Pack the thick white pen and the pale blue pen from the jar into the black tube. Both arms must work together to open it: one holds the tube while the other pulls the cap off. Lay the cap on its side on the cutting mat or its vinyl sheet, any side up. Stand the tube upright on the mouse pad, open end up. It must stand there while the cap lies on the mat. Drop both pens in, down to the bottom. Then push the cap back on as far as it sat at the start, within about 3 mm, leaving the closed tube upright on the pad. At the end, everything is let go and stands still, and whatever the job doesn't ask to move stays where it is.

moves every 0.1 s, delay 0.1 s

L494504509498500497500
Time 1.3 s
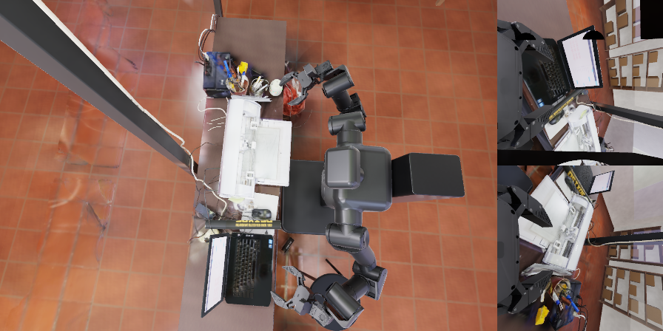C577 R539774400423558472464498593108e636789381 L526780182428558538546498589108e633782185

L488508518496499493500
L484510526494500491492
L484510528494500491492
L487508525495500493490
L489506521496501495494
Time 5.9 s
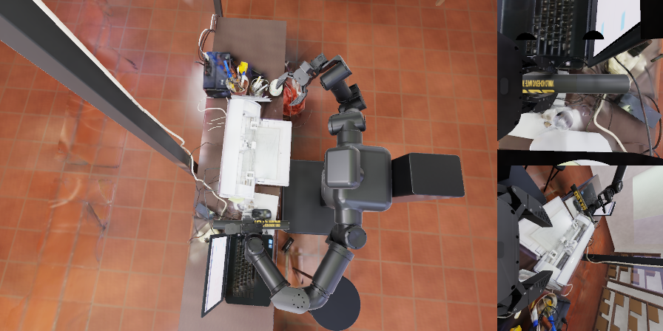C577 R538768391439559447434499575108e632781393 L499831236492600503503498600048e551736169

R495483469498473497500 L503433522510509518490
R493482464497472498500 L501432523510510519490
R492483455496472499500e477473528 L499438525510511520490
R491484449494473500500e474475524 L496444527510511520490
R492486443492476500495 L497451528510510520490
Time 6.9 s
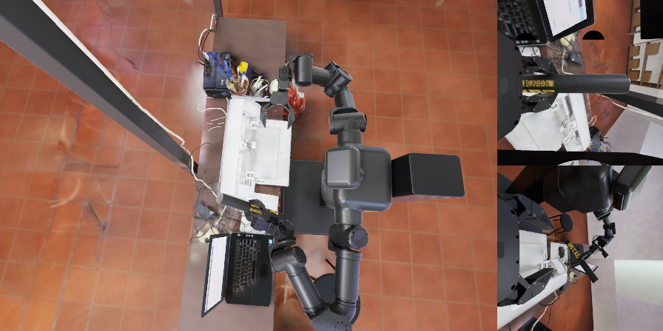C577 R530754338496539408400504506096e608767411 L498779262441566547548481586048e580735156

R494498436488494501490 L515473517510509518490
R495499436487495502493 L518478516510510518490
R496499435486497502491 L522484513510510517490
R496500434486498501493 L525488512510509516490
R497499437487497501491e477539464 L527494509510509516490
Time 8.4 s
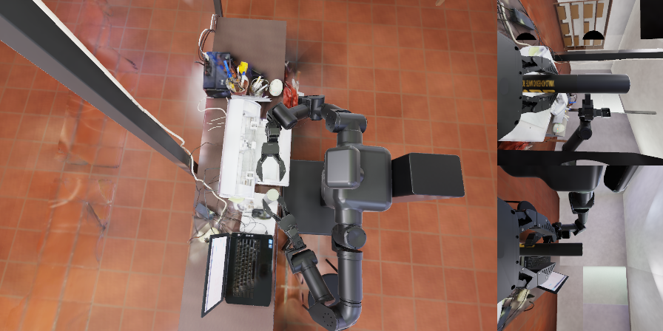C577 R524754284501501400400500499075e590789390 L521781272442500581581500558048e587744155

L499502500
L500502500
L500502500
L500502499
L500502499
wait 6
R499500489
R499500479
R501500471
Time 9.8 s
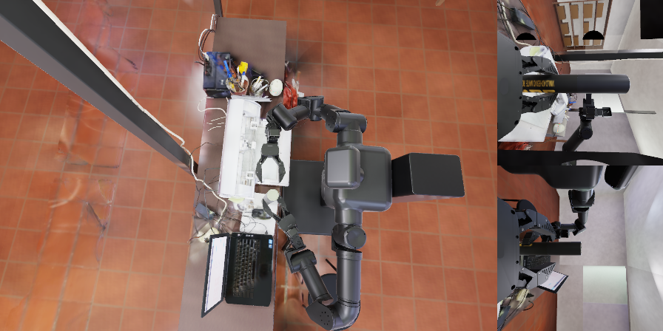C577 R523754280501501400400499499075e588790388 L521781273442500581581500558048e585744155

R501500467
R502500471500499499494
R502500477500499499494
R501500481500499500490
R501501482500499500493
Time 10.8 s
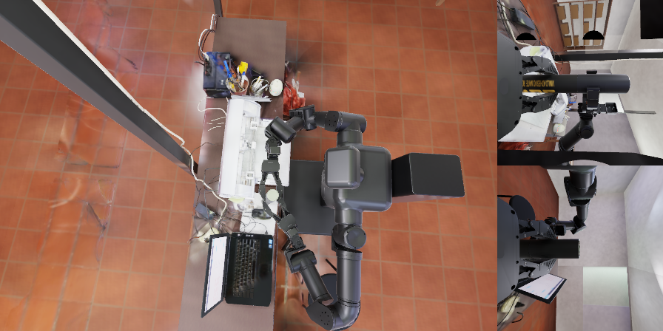C577 R523753264501501400400500499048e581793377 L521781273442500581581500558048e585744155

R500501500500500500460
R500495500
R500490500
R500480500
R500471500
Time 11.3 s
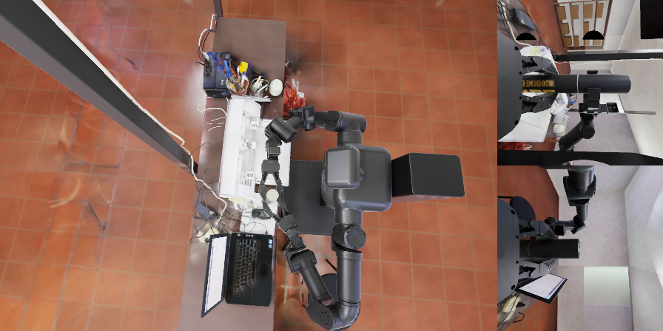C577 R523750264501501400400501499048e578793377 L521781272442500581581500558048e585744155

R500469500
R500468500
R500467500
R500466500
R500466500
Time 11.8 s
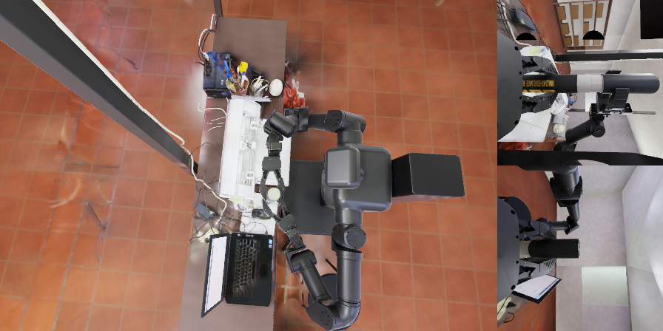C577 R523735263501501400400501499048e567788372 L521781272442500581581500558048e585744155

R500466500
R500468500
R500470500
R500482500
R499492501
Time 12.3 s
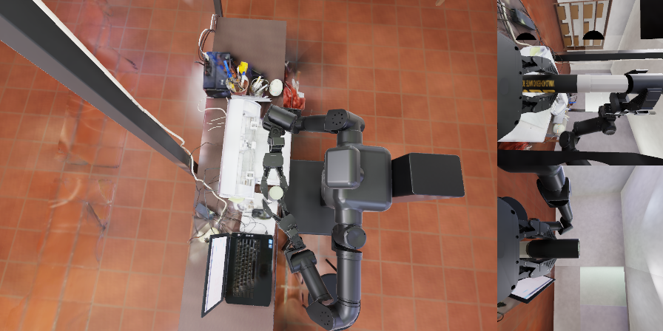C577 R523722263501501400400500499048e557783368 L521781272442500581581500558048e585744155

hold
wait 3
R499499513
R499499525
R498505542503500500490
R499511552506500500490
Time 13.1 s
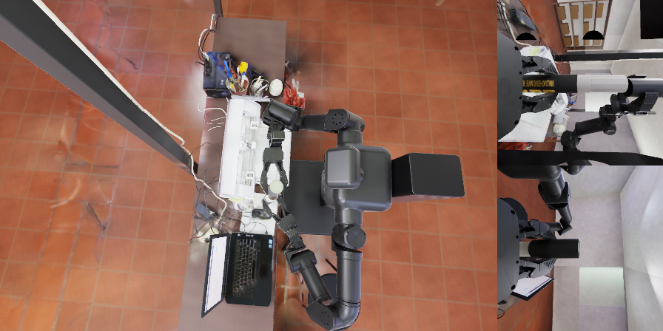C577 R524722273503502400400500497048e558779375 L521781272442500581581500558048e585744155

R496528552515500501490 L499501501500500500524
R498544547523498501490 L499501501500500500524
R498550544527498501490 L500500500500500500522
R499552542527498501490 L500494501501500501510
R500553541527498502490 L500495501
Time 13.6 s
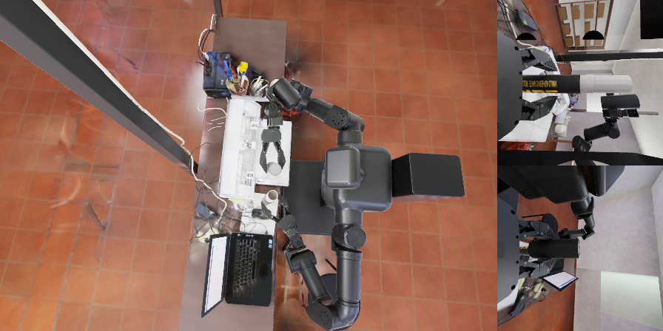C577 R524742297507538408400500492048e566766398 L521782272441501581581500559071e585744155

R502553540527498502490 L500496501
R504553540528498502490 L500497501
R504554540527498502490
R505554538527499502490
R507555537527499501490
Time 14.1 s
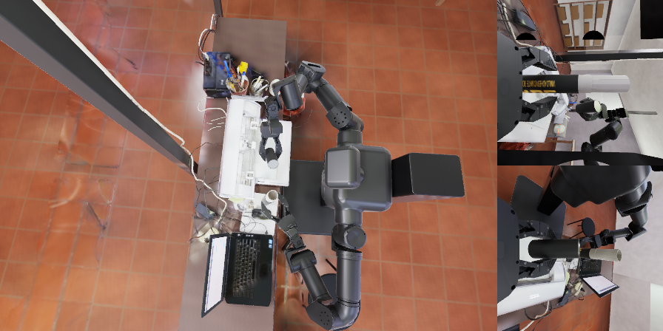C577 R525769317507577437401500490048e574750411 L521781273441500581581500559071e585744155

R508555536527499502490
R508556536526500502490
R510556535526499502490
R511555535526499502490
R511555531524499502490
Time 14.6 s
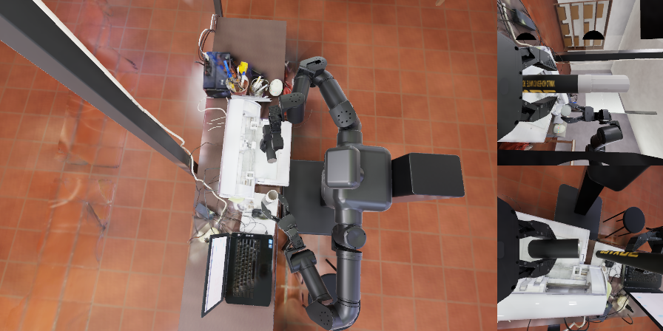C577 R527797337501598480400499490048e575744413 L521781273441500581581500559071e585744155

R511556527521499501490
R510554516513499499490
R508552507506499498490
R505543503
R506535501
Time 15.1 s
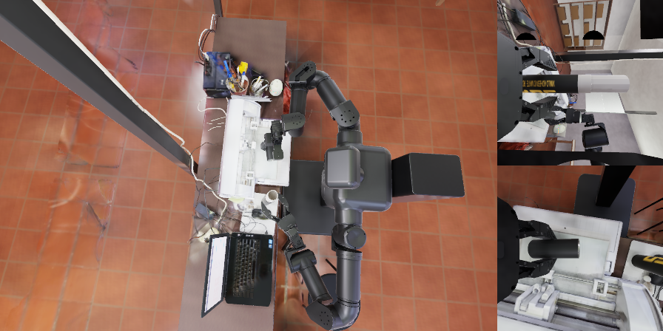C577 R529822344499600500401499490048e571747411 L521781273441500581581500559071e585744155

R504525501
R503519501
R502509500500500499524
R502503500500500500524
R501501500500500500522
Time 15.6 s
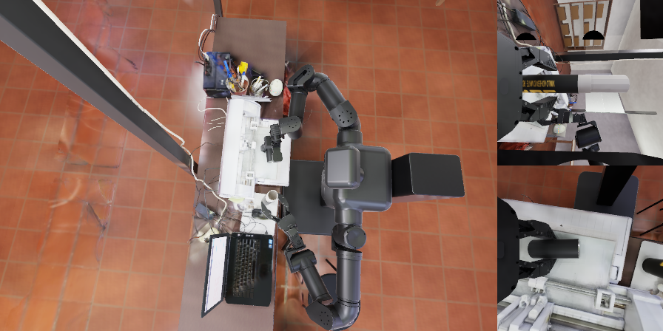C577 R529829344500600500401500490062e572751410 L521781273441500581581500559071e585744155

R501501500500500500509
hold
hold
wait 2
R501486500
R501472500
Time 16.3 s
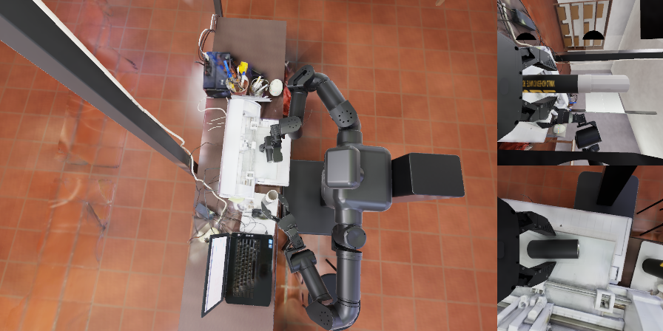C577 R530828344501600500401501490071e574749411 L521781273441500581581500559071e585744155

R496454507498503503500
R494443514496506505500
R491451523494511509500
R491464528492514511500
R495475532492514509500
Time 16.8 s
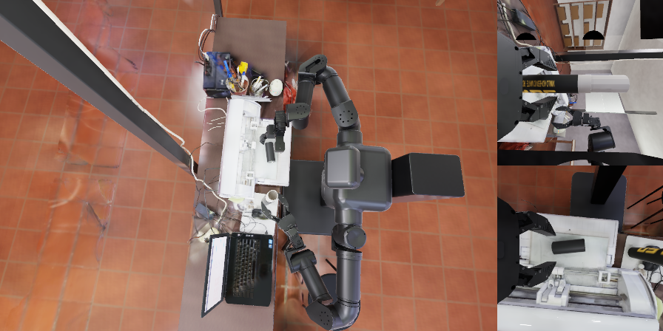C577 R528807352490599491401491504071e586737416 L521781273441500581581500559071e585744155

R495478532493513508500
R494476536493515509500
R493473540492517510500
R492468548490521512500e577436479
R493467553488523514500e576450471
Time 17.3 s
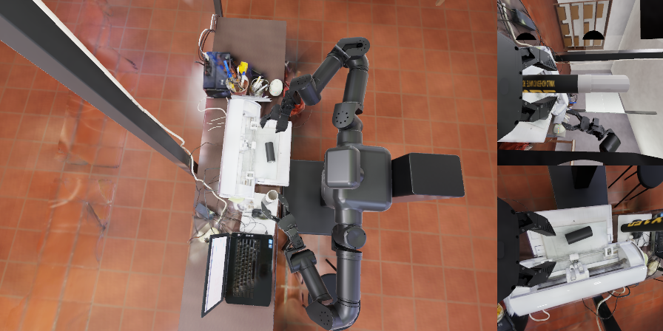C577 R525794368469593479409477533071e617715417 L521781273441500581581500559071e585744155

R496472556488525513500
R499477551486525513500
R500482547486524514500
R502487546486523514500
R505493542485523514495
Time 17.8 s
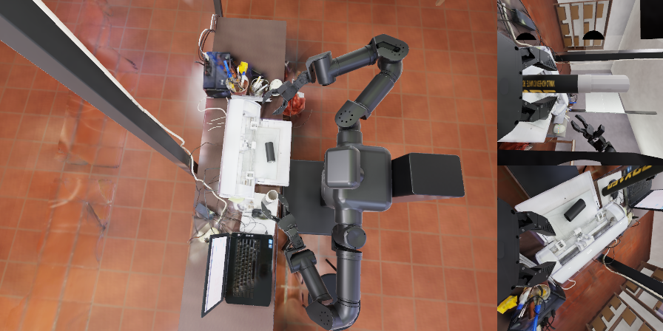C577 R524782393438576479438470573071e646706404 L521781273441500581581500559071e585744155

R507497540485523514495
R510504537484523513492
R511509535484523514494
R514515533484522514491
R516519531484522513494e518527487
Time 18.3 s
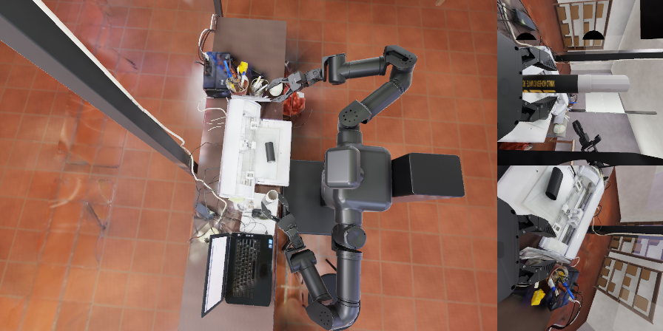C577 R528784411415552491479483596061e660716395 L521781273441500581581500559071e585744155

R516521531484523513491e515530488
R516522529484522514494
R516522528484521514491
R515521528484521513494
R511516523488517511494
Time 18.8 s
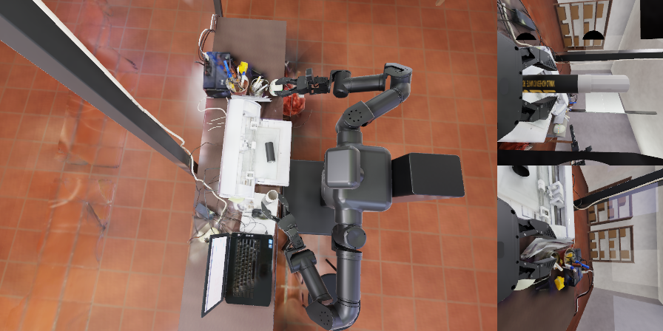C577 R536794427406532515519509598050e667732389 L521781273441500581581500559071e585744155

R508512517491513509500
R504506508495507505500
R501502502498502501500
hold
hold
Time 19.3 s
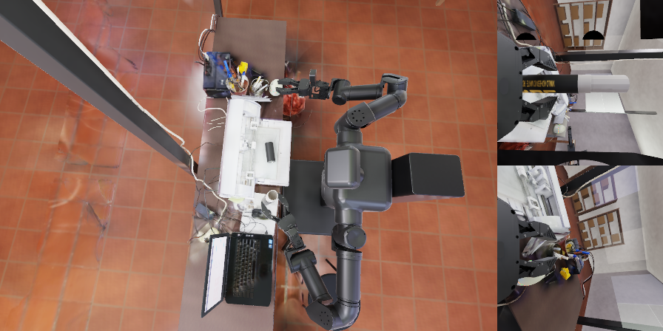C577 R538797431407526524529519594047e668741386 L521781273441500581581500559071e585744155

hold
hold
R490505502499500501492
R481509504498500501492
R475511505498500501485
R473511506498501501489
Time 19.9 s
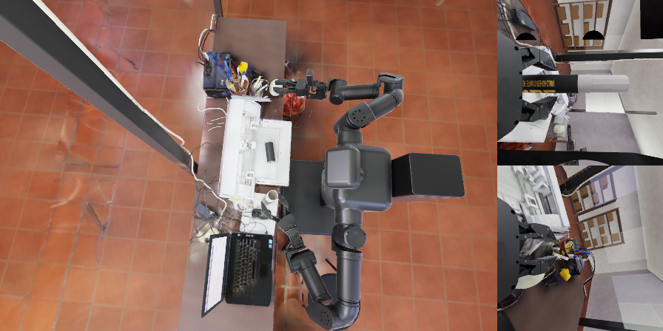C577 R532800433406526524529521593037e665744390 L521781273441500581581500559071e585744155

R476509505498501501489
R479506504499500501494
R482505505500500500494
R483505504
R489502502500499500473
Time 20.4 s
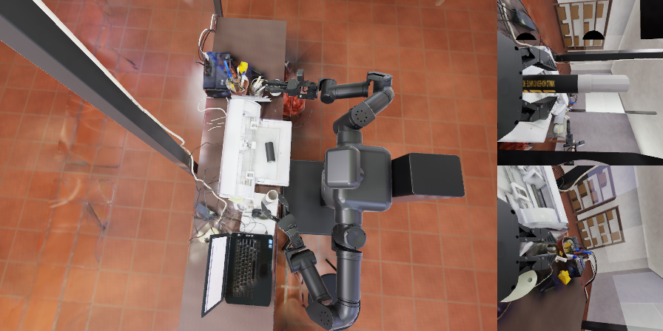C577 R522804435407526524530522593025e658750396 L521781273441500581581500559071e585744155

R495501501500500500475
R498500501500500500484
R499500500500500501492
R499500500500500501492
R500500500500500500492
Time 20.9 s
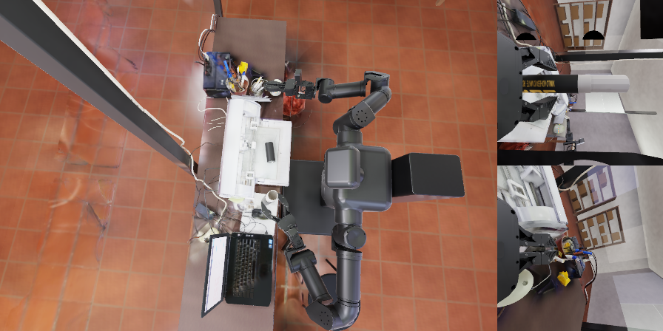C577 R521804435406526524530522593008e657751397 L521781273441500581581500559071e585744155

hold
hold
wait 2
R506491500
R512483501
R520472502
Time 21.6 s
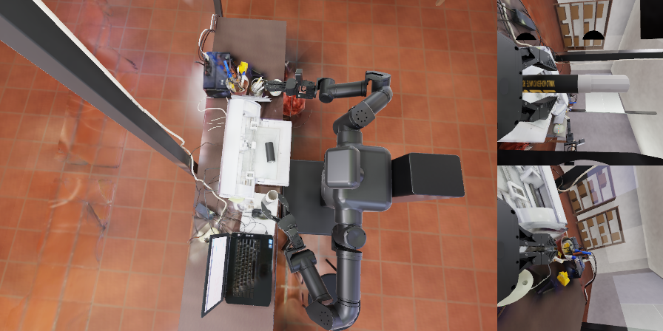C577 R523800435406526524530522593008e659748395 L521781273441500581581500559071e585744155

R525466501
R527462502
R528462503
R521459498502498500492
R514457492502496500492
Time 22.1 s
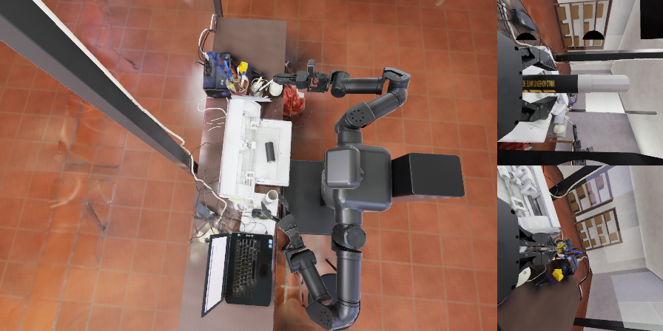C577 R535782435406526522528523593008e668735388 L521781273441500581581500559071e585744155

R494456480504493501492
R478456472505490501492
R468456464505488501492
R465457463506487501492
R464457462506486502492
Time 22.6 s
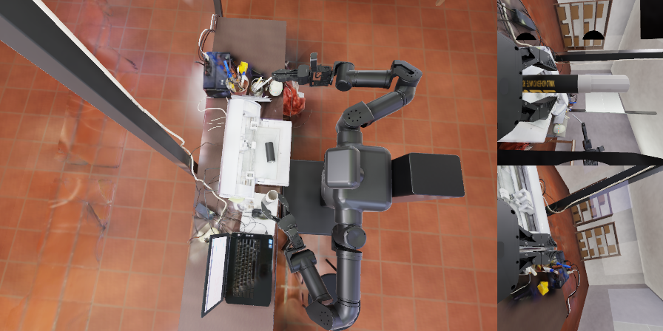C577 R525760421403523508512516598008e667724388 L521781273441500581581500559071e585744155

R465457463506487502492
R466457462506487502492
R466457461507486502492
R469458458507485501492
R472458457507485500492
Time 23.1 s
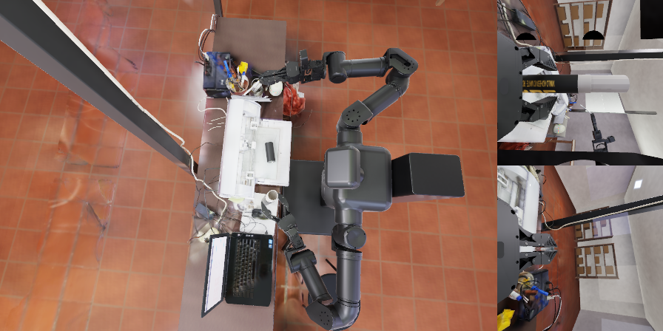C577 R508739401403520486487507599008e657718399 L521781273441500581581500559071e585744155

R477459453507485499492
R481460450508484499492e473481516
R487463447508483499492e473480514
R491466445508484497492
R497469443508484496492
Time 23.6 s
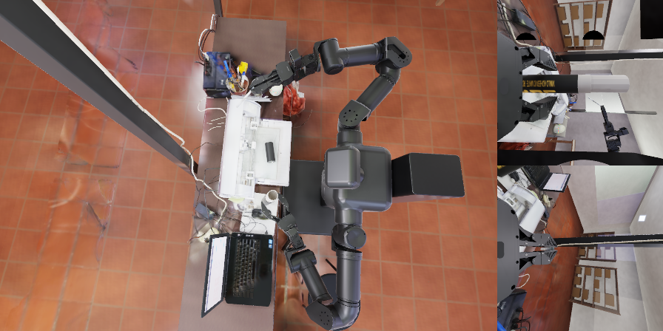C577 R500721376412528462460497591008e644710407 L521781273441500581581500559071e585744155

R501470440508483496492
R507474441508483495492
R511477441508483494492
R514480442508484494492
R517483443508485494492
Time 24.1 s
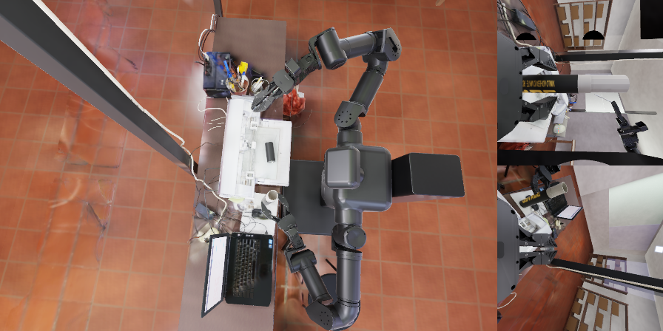C577 R505708345430543443434491574008e628699410 L521781273441500581581500559071e585744155

R519486442508485493492
R520488442509485493492
R519489442509485492492e483450467
R519489442509485492492e480454464
R519488441509485492492
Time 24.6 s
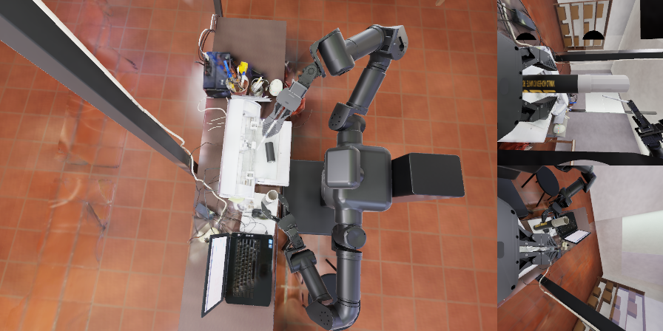C577 R516701315454559433415492552008e619677397 L521781273441500581581500559071e585744155

R520488440509485492492
R517489441508486493492
R516490442508487494492
R509495449506490495492
R503498455504493497492e477486467
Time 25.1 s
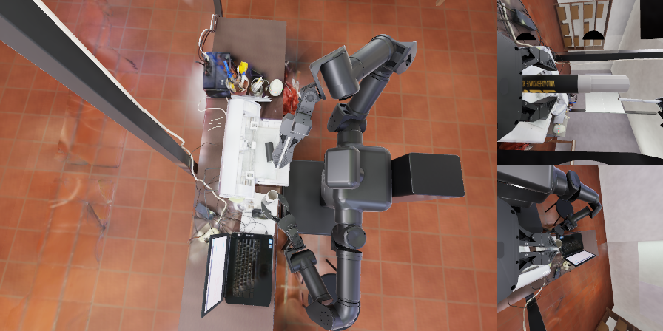C577 R525696286479572434404498529008e609660375 L521781273441500581581500559071e585744155

R498502461502496498492e478491474
R498503461502497498492
R495505466
R494505469
R495503483e487500494
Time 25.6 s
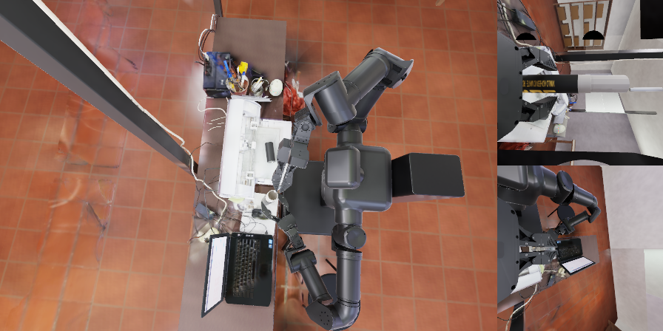C577 R524697268484574435403500525008e602656362 L521781273441500581581500559071e585744155

R498501495e491501503
hold
hold
hold
R500508500
R500517500
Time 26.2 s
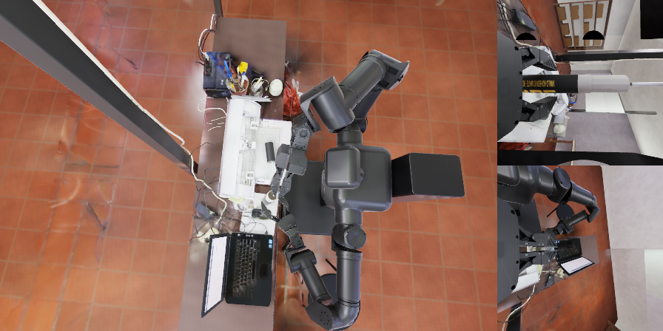C577 R523698267483574435403499525008e598656362 L521781273441500581581500559071e585744155

R501527500
R501531500e490505517
R501532501e488506517
R503529499
R503517499500499500527
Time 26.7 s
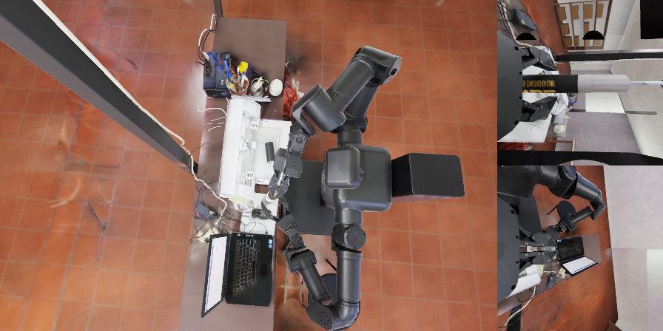C577 R523712267483574435403499525008e595658367 L521781273441500581581500559071e585744155

R502506500500499499527
R500500500499500500523
R499500500499500500509
hold
hold
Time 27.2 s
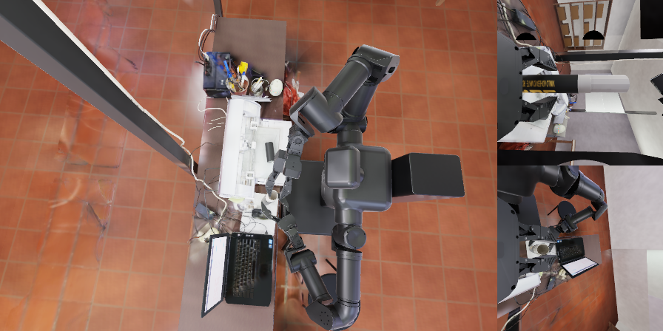C577 R523714267484574435403500524034e594658368 L521781273441500581581500559071e585744155

hold
hold
hold
hold
R498503512500505500500
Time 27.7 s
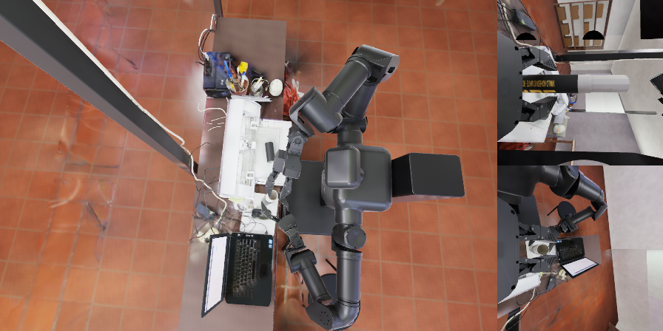C577 R523714267484574435403500524034e596659370 L521781273441500581581500559071e585744155

R495506525499509500500
R493509542498514500500
R491512553497518500500
R491514559496520500500
R491515561496520500500
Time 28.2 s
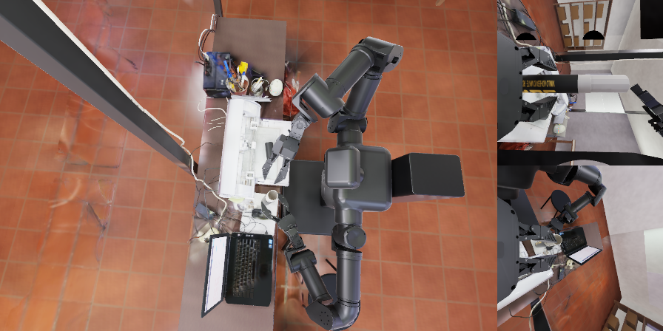C577 R518719288466571439413501549034e603665383 L521781273441500581581500559071e585744155

R492516562496521500500e522530543
R493516561495521500500e521534542
R495517559495519500500
R495518560495519500500
R497519560495520501500
